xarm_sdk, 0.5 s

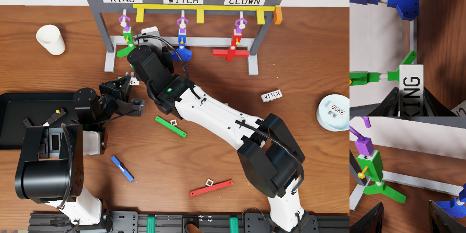R 462 118 183, 86 19 -47, 23 -97 3, 43. L 406 190 94, 85 -44 -30, -33 0 -94, 21. Camera 10 43 892, 34 1 -94, 1 -100 0
right.set_servo_cartesian([461.9, 118.2, 182.8, 176.8, -62.1, 16.2])
right.set_gripper_position(400)
left.set_servo_cartesian([406.3, 189.6, 94.0, -107.7, -8.3, -114.8])
left.set_gripper_position(202)

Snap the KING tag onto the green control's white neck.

right.set_servo_cartesian([476.5, 158.0, 201.2, 181.3, -60.0, 17.1])
right.set_gripper_position(412)
left.set_servo_cartesian([412.7, 191.5, 91.9, -105.5, -7.3, -113.6])
left.set_gripper_position(47)
